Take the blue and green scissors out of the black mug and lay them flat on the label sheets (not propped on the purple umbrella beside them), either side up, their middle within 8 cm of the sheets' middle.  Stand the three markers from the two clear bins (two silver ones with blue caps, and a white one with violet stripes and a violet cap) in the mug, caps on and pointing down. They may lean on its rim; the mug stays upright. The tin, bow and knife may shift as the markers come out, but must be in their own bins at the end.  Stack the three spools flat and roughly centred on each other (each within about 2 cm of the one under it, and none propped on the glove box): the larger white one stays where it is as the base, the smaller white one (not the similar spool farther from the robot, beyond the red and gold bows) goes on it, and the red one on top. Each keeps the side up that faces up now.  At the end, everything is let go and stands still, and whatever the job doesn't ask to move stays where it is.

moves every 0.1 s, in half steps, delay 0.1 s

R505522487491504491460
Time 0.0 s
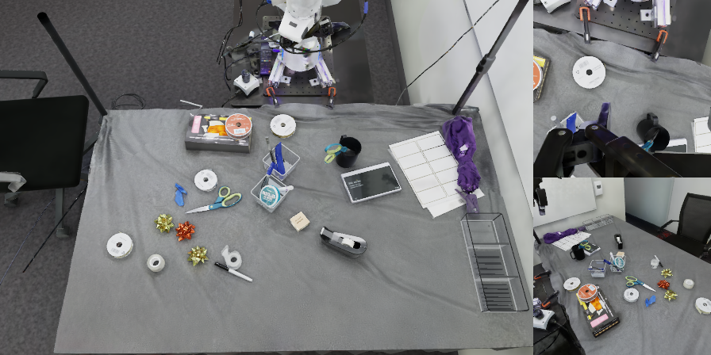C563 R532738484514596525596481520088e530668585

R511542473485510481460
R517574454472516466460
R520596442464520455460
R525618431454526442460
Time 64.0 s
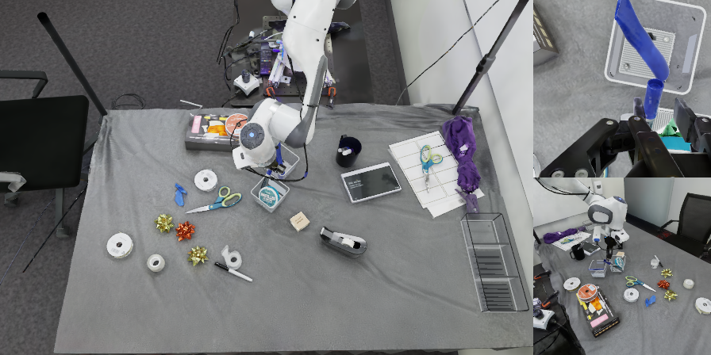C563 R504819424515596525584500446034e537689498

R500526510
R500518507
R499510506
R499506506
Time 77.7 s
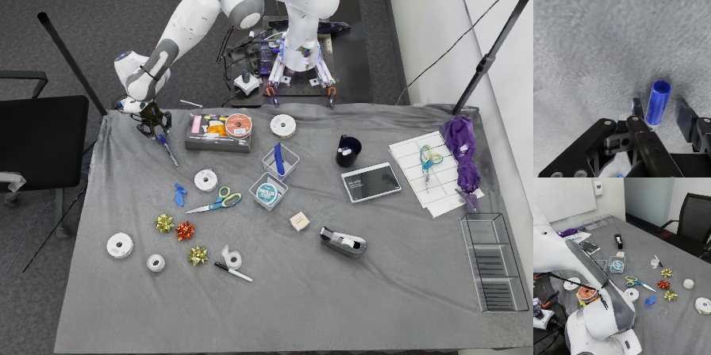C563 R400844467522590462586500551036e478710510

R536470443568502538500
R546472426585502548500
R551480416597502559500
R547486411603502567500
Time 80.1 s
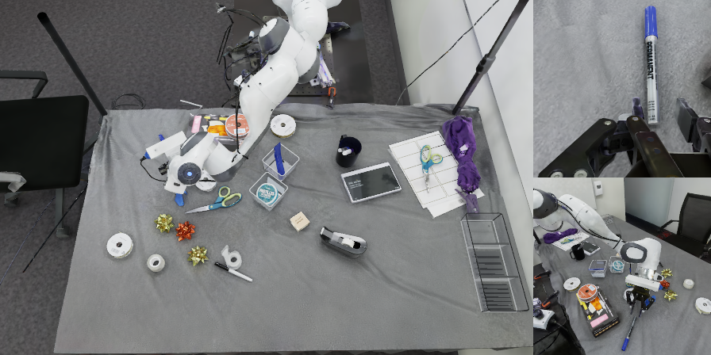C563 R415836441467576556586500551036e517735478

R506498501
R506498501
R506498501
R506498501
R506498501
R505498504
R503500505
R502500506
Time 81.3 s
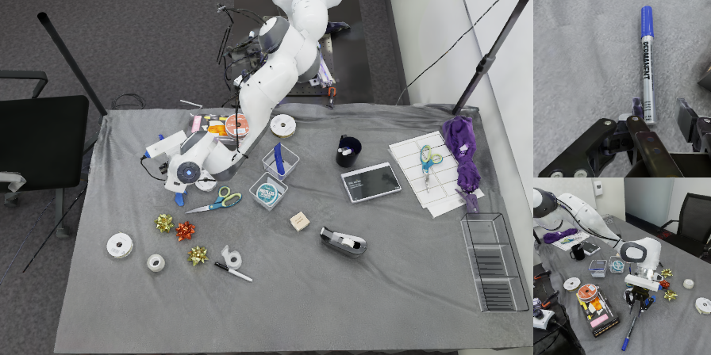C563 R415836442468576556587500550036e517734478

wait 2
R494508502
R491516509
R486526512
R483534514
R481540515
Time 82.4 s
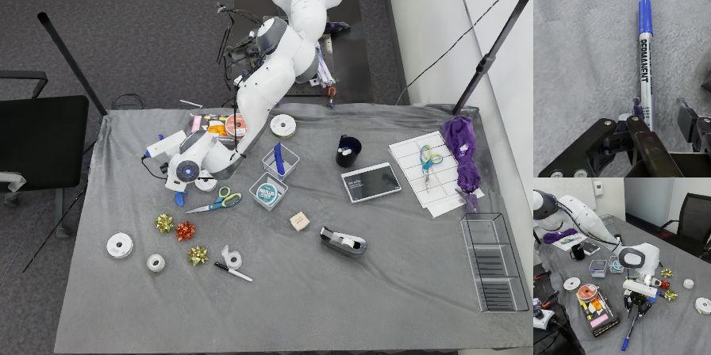C563 R415842445469577556587498550036e516735478

R484526499
R486520498
R485516496
R485514496
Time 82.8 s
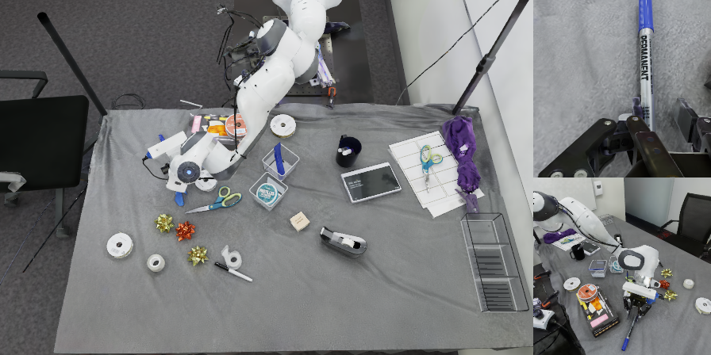C563 R415844446469577556586498550036e516737478

R483512497
R483512497
R485512496
R488510496
R491504494
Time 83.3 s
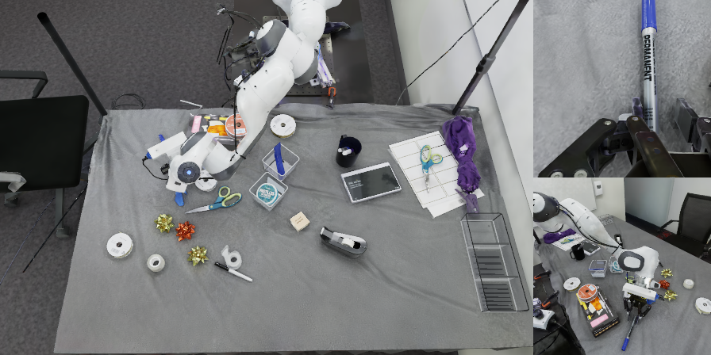C563 R414845446468577556586499551036e516737478

R494500495
R496500498
hold
hold
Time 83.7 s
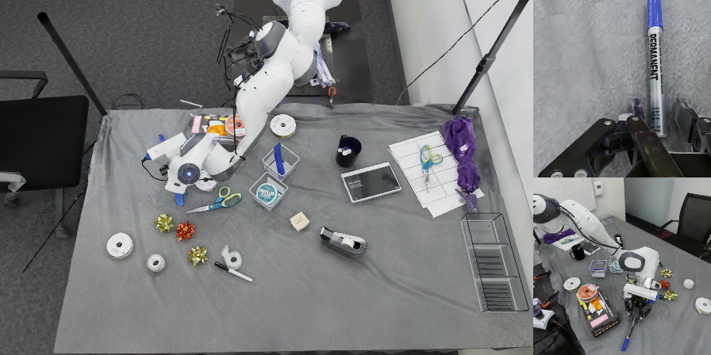C563 R413846445467577555586500551036e515739478

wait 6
R504500502
R504500502
R504500502
hold
R503500500499500498464
R503500500499500498464
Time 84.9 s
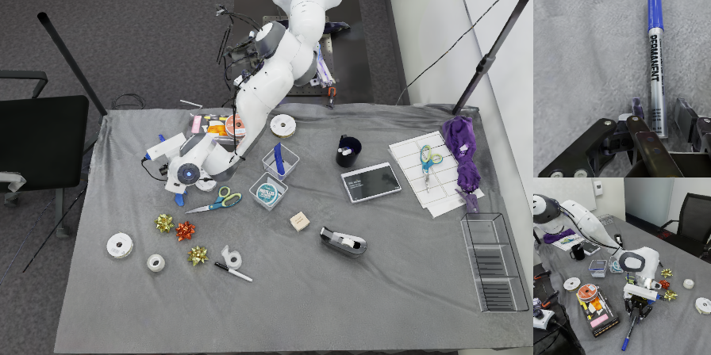C563 R413845446467576556586500551034e515739478

R502502499499500498468
R503502498500498500478
R500502497500498500488
R500502497500498500490
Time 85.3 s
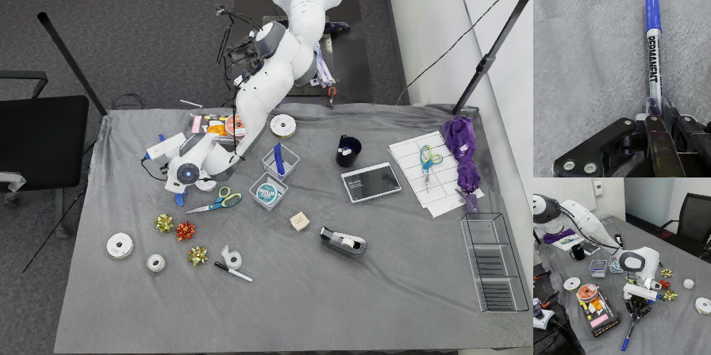C563 R413845446468576556587500550010e515739478

R500502497500498500490
R500502497500498500490
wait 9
R503484498
R506464498498500501490
R520432498494502502490
R536402502490506502490
R565368506481514504490
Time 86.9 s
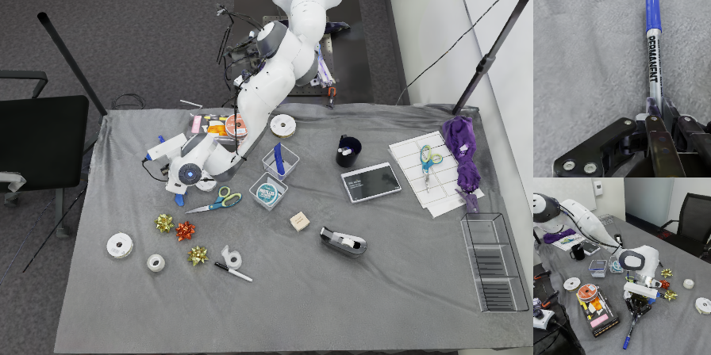C563 R414843444466577555586501552010e517737478

R593350511473518507490
R625344515466524507490
R647348522460528506490
R660356527458530503490
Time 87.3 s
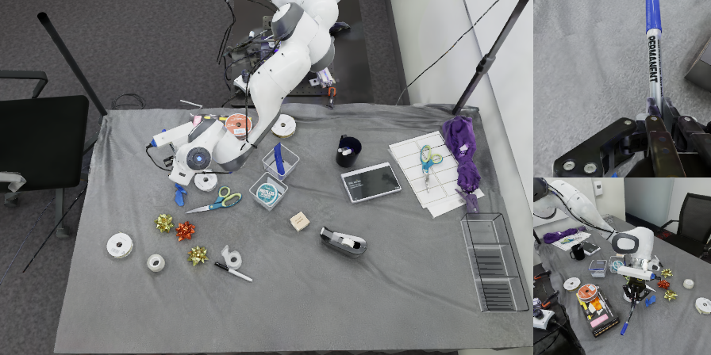C563 R422824440463580547588513546010e529720480

R664362532455530502490
R662368533456530499490
R659370533456530499490
R657374532456530497490
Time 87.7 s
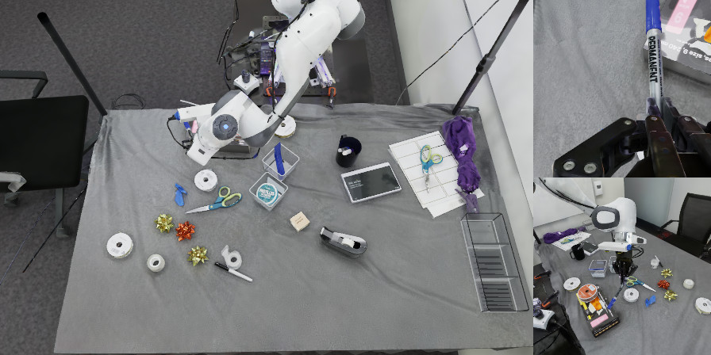C563 R442803438463586535591527532010e546698492

R651376531456528497490
R653386530455528495490
R652400528457526494490
R614442528469520490490
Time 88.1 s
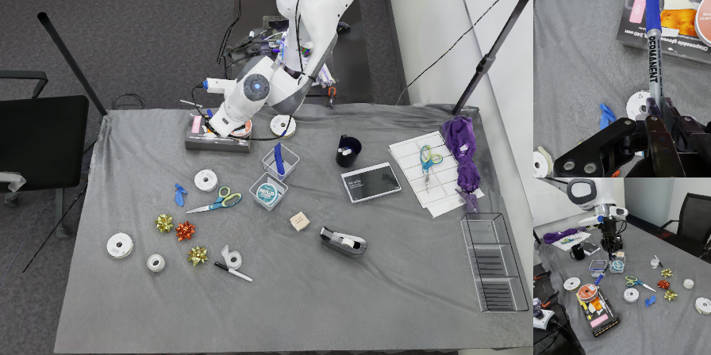C563 R463781438462590520592536514010e558681512

R619466524470520489490
R621474520470524492490
R644478514465526492490
R664486508462528495490
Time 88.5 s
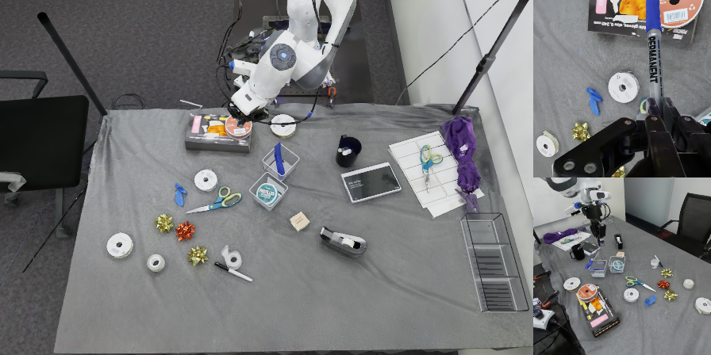C563 R482772439466594508594534499010e564674531

R670494506462530497490
R665496509462532502490
R660494513461532503490
R657492512461532503490
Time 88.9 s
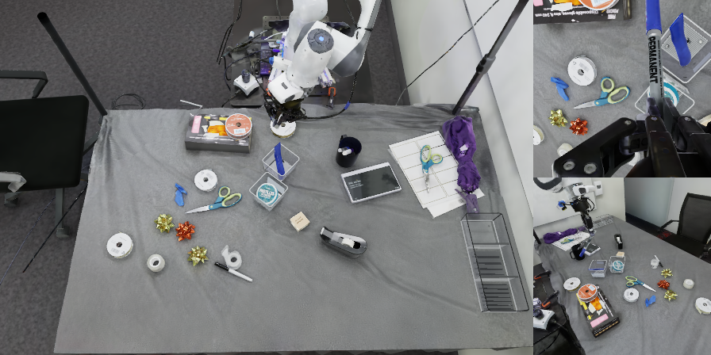C563 R511772437471596494594527482010e576675546

R653494510460532501490
R652498508458532500490
R650510505459532497490
R649524503461532496490
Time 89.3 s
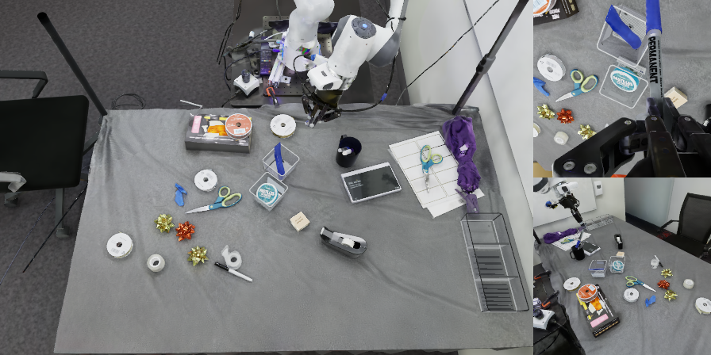C563 R538772436471593479591521465010e588683562

R643540502462532495490
R636552500463530492490
R614556499468526493490
R592556499471524493490
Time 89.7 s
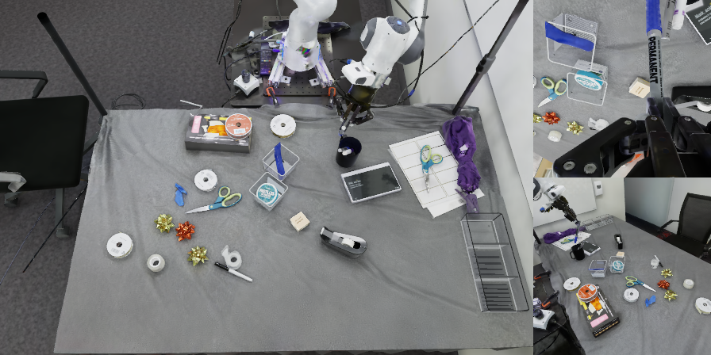C563 R563778436471589465586509450010e595692573

R558546499479518495490
R537536496487514495490
R517520496492510496490
R505510494497508495490
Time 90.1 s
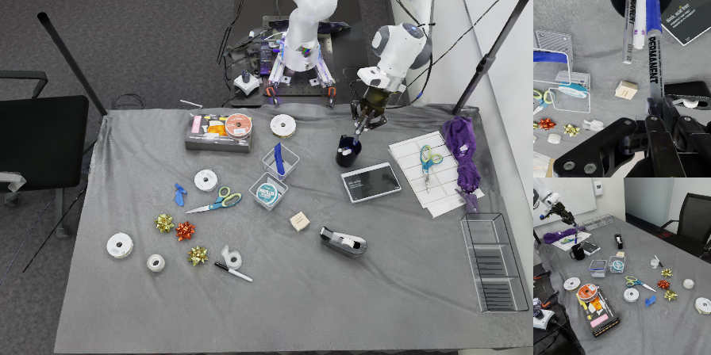C563 R574785436469585458583503444010e599699577

R501504494498506494490
R498502494499504496490
R498502494
R498502494
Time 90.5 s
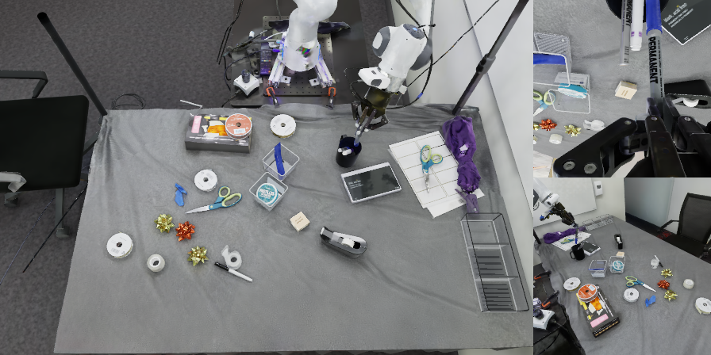C563 R574786436468585457582502443010e600700577

R499502496
R502502496
R503502498
R506502498
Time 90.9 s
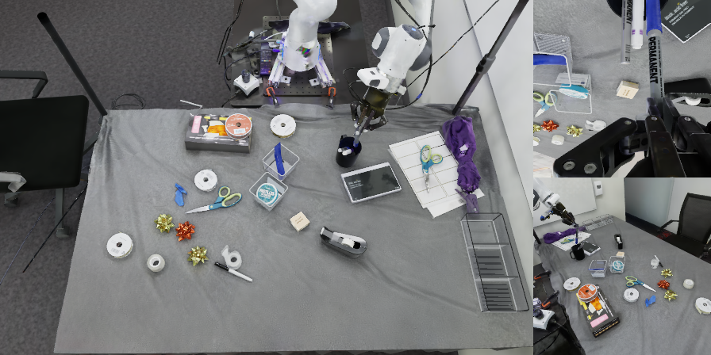C563 R574785436468585457581501442010e600700577

R506502501
R506502501
R504502502
R501502502
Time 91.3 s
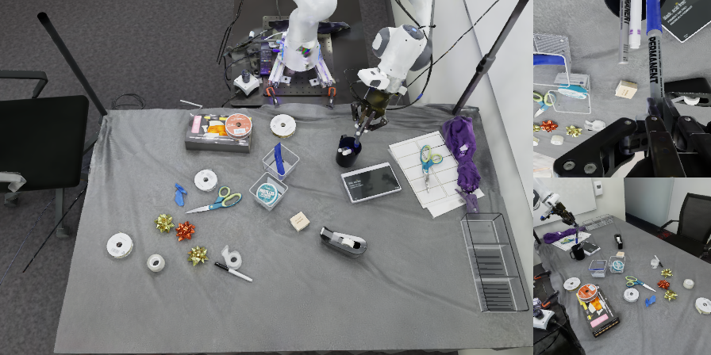C563 R574785435469585457581501442010e600700576

hold
hold
hold
hold
hold
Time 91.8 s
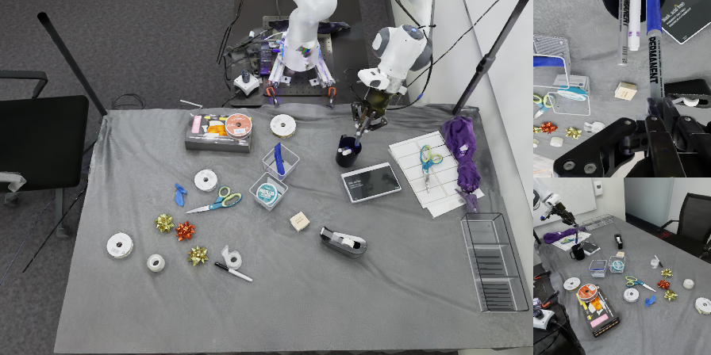C563 R575786435469585458581500442010e600700576

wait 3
R498508501
R500518503502500499490
R501534504
R501548504503500498490
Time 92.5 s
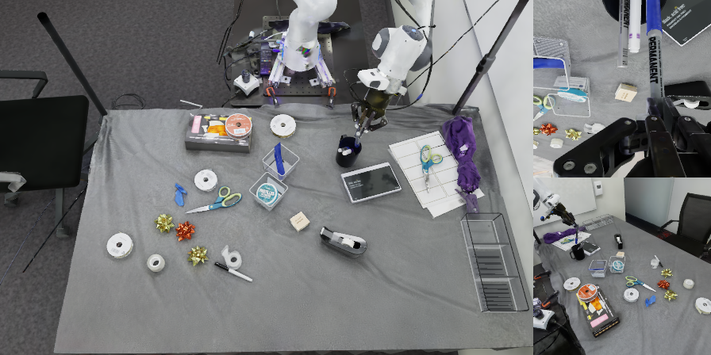C563 R575787436469586458581501442010e600699576

R502564506
R502572506
R500574507
R500572507
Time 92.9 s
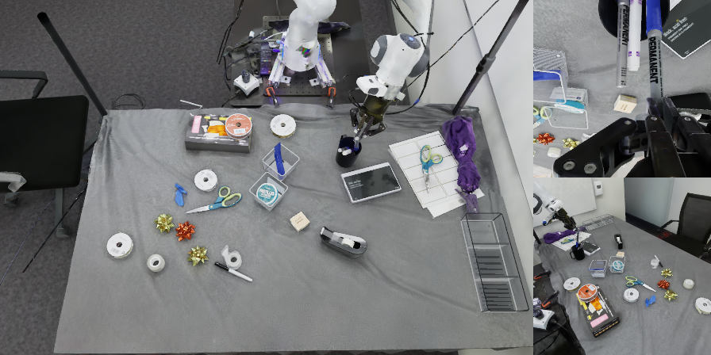C563 R575796436470586459581501442010e601699572

R499560508
R497550507
R496534505
R498526504
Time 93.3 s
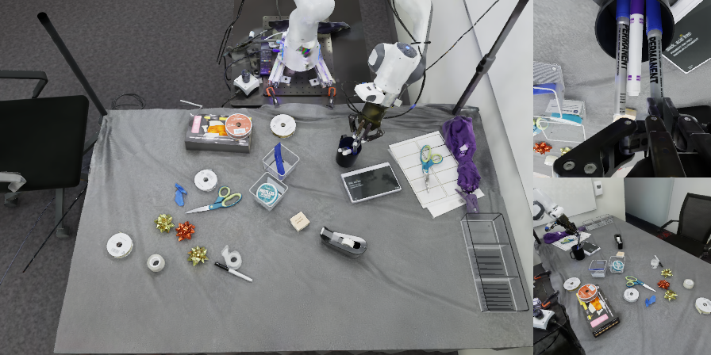C563 R576804437470586459582501442010e602700568

R497516502
R497510502
R497506502
R497506502
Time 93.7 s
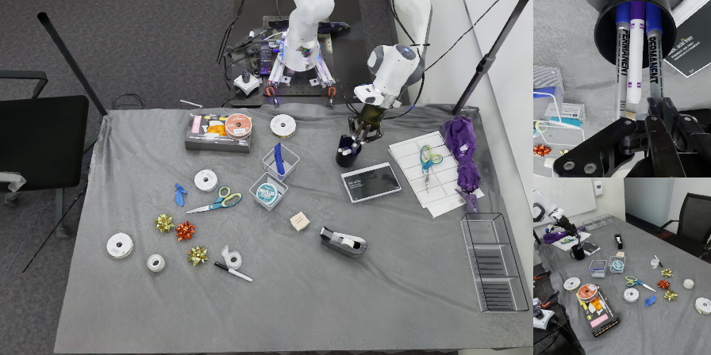C563 R576806437470586459582501442010e603701567

R497506502
R496506501
R496504501
R496504501
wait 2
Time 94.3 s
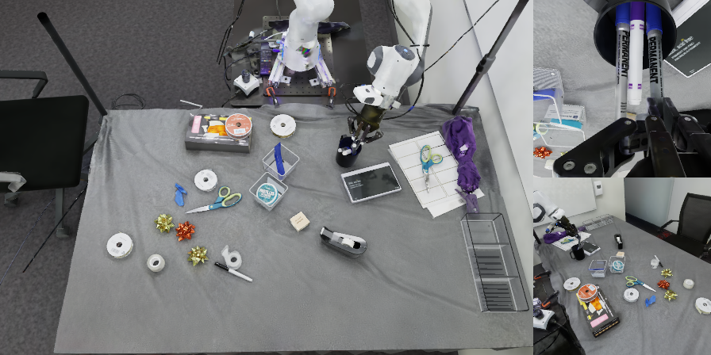C563 R576807437470586459581500441010e603701567

R500500503502500499516
R500500503502500499516
R500500503502500499516
R498498501500500500507
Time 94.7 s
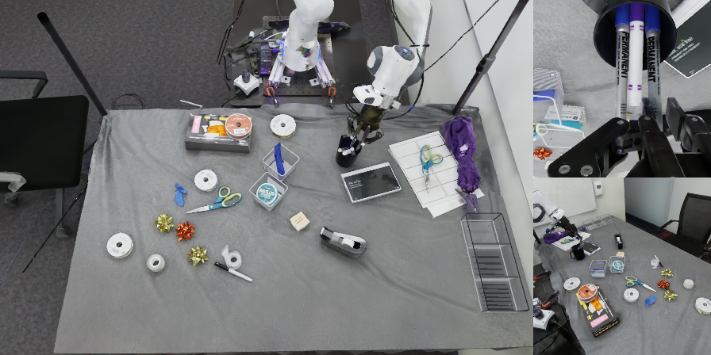C563 R576807437470587460581500441023e603700567

hold
hold
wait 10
R494484502502498499500
R487468502
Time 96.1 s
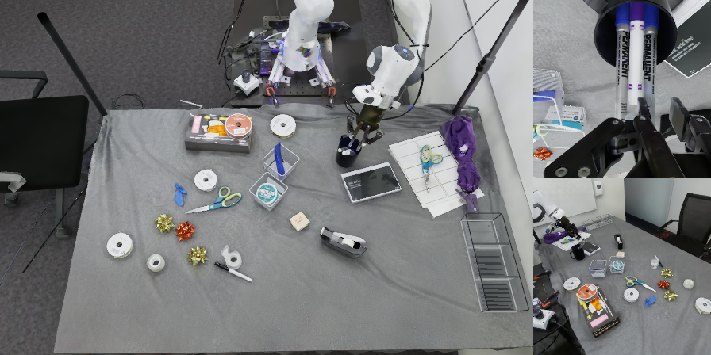C563 R575807437471587460581500441026e602700567

R461458503507494500540
R439458506514490500540
R399472509525486497540
R372486512531484495540
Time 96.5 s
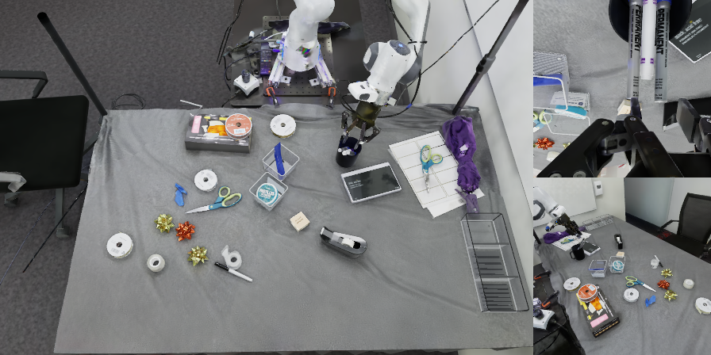C563 R569800436470586459582501443044e600697566

R348502509536482492539
R336514507539480490529
R335518501539478485519
R337516497537476484510
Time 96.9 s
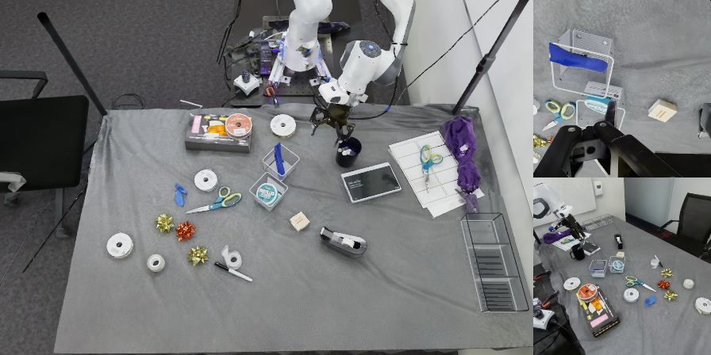C563 R544799437471591470586511450083e591686555

R339512493536474482500
R343506488533474482500
R345506481532474480500
R347508477531474481500
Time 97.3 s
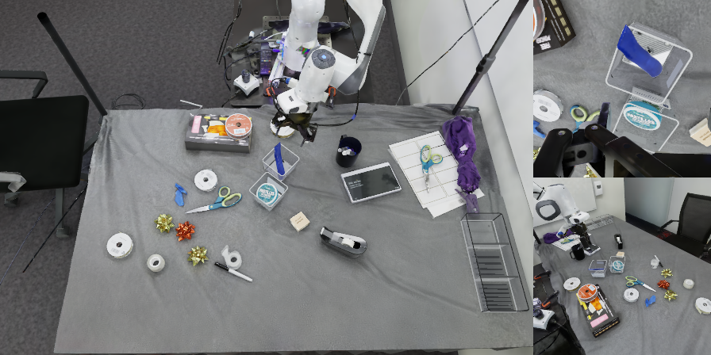C563 R515802439478596485591515461088e574676536

R355522474529474482500
R401516474521480488500
R399526478522482490500
R393548482526478489500
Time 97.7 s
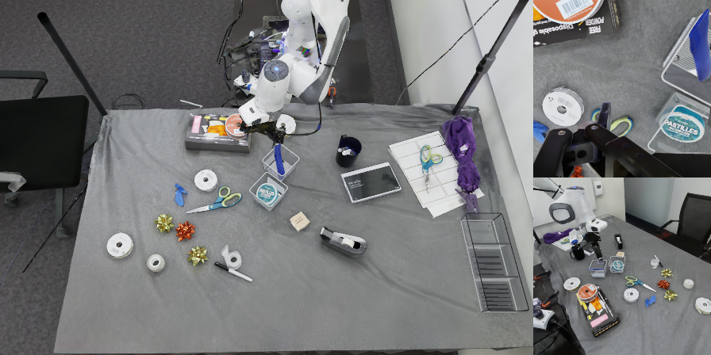C563 R493805438487599495595511472088e556675521

R370574486532476490500
R346592493535476490500
R337608494538478491500
R345622494538478488500
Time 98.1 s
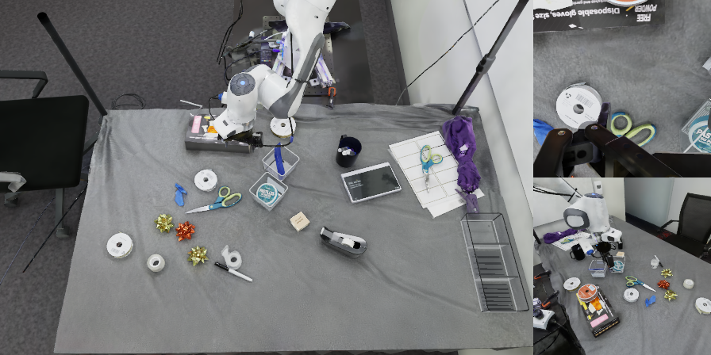C563 R474811437493600503599507485088e545681508

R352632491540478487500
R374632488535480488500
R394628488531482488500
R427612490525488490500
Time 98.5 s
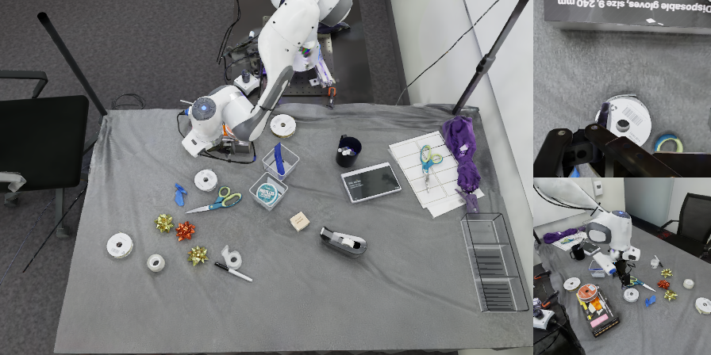C563 R452823437497599516600504496088e532695493

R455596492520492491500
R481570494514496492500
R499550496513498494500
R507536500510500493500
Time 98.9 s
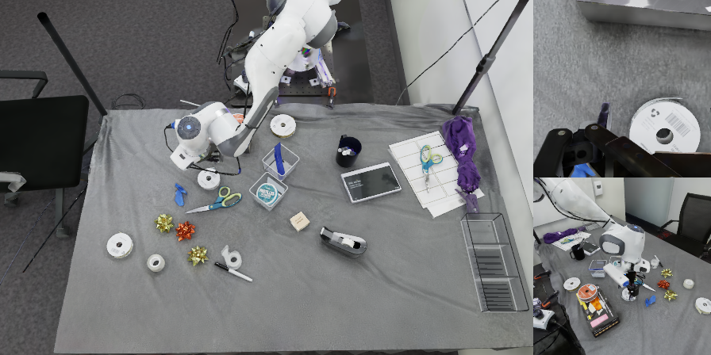C563 R443833436497597522600503501088e525707486

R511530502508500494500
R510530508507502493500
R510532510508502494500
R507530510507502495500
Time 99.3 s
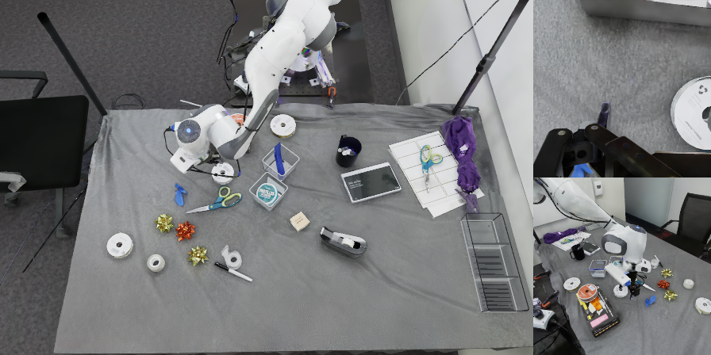C563 R443834435498597524600502501088e524709485

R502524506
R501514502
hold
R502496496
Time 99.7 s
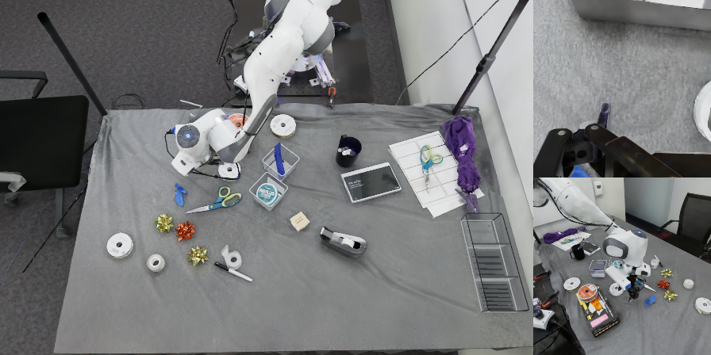C563 R444838436500596526600500501088e523711484

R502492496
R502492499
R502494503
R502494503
